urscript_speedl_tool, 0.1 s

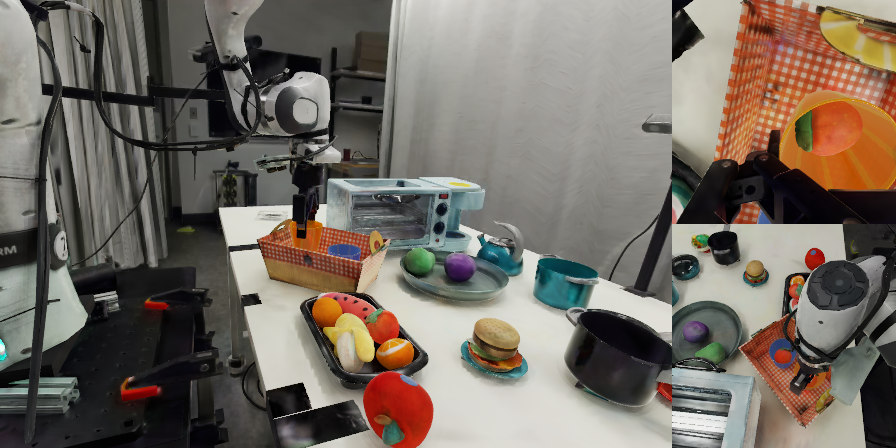R -61 238 777, -1 100 0, 19 1 98, 78. Camera 349, 1 27 96, 100 -5 0

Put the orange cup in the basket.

speedl(in_tool([0.003, 0.002, 0.037, 0.00, 0.00, 0.00]), a=5)
rq_move(148)
